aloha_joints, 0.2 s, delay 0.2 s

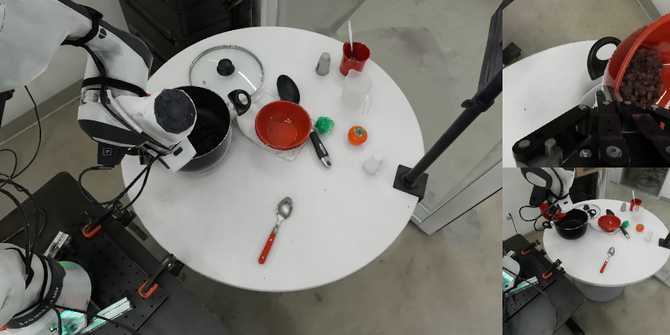R joints 8 2 -3 -157 62 143 -4, 354 111 199, -3 54 -84, 73 59 35, 3. Camera 189 -379 956, 34 30 -89, 65 -76 0
[0.136, 0.039, -0.053, -2.742, 1.074, 2.494, -0.073, 0.04]

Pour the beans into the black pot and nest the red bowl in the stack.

[0.172, 0.000, -0.016, -2.784, 1.147, 2.546, -0.026, 0.00]
